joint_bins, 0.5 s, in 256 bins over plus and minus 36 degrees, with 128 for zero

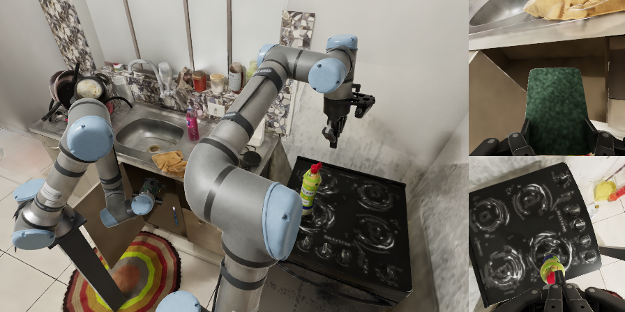R joints -86 -109 -55 -108 80 100, 615 -493 1086, -2 -18 -98, -100 10 1, 0. L joints -121 -131 -143 12 137 -50, 353 224 602, 45 59 -67, 48 -80 -38, 66. Camera -116 -616 1628, 62 43 -66, 57 -82 0

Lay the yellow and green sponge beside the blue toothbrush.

128 128 128 128 128 128 0 156 50 172 183 123 152 72
